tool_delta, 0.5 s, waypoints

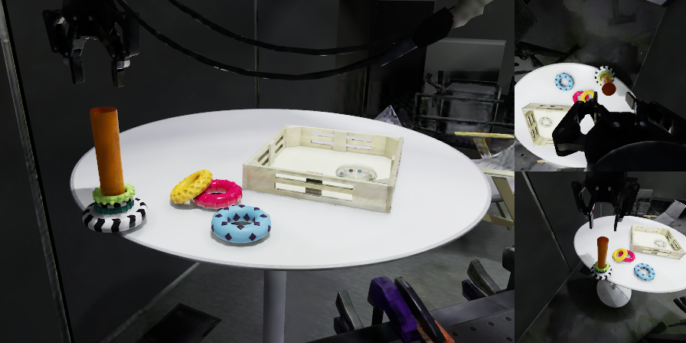R -234 130 669, 1 100 0, -96 1 29, 66. Camera 366, 0 38 93, 100 -1 0

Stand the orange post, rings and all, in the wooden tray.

R501500560500500499501
